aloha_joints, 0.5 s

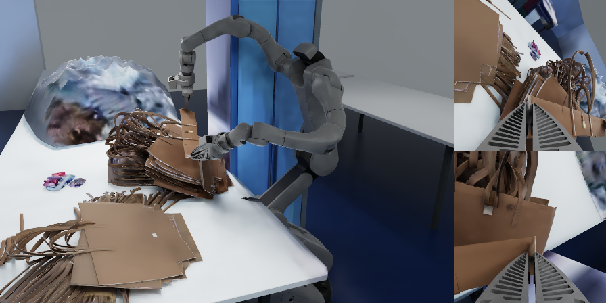R joints 69 7 161 -78 -170 -61 -20, 474 -452 381, -8 -46 -88, -25 -85 47, 8. L joints 47 53 18 -97 -126 54 22, 583 76 295, 45 -75 -49, -13 -60 79, 8. Camera 1016 1682 920, -32 -88 -34, -94 35 0
[0.826, 0.917, 0.322, -1.701, -2.202, 0.949, 0.380, 0.07, 1.202, 0.117, 2.811, -1.367, -2.958, -1.071, -0.348, 0.07]

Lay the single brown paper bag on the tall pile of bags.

[0.771, 0.846, 0.374, -1.670, -2.136, 0.922, 0.389, 0.00, 1.168, 0.117, 2.782, -1.358, -3.003, -1.021, -0.291, 0.00]
